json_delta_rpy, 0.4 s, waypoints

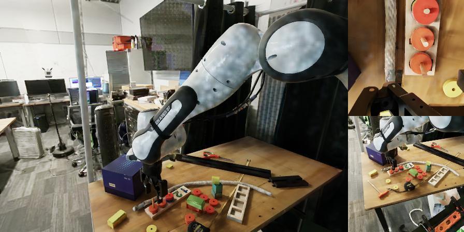R 629 121 73, 0 0 -100, -100 2 0, 68. Camera 136 456 551, 71 -65 -26, -68 -73 -3

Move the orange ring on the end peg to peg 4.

{"arm": {"position": {"x": 1.0, "y": 0.9, "z": -47.6}, "rotation": {"roll": 0.0, "pitch": -0.2, "yaw": -1.5}}}
